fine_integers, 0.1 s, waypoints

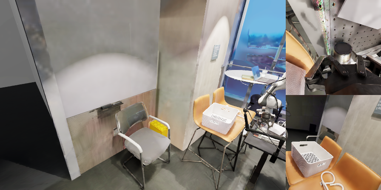R 241 27 36, -20 48 -85, -97 -2 22, 64. Camera 144 1766 990, 69 -58 -42, -64 -76 0
24128,2750,3589,-19748,20567,7495,6357

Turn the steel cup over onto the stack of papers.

25451,2872,3098,-19503,20596,7478,2333
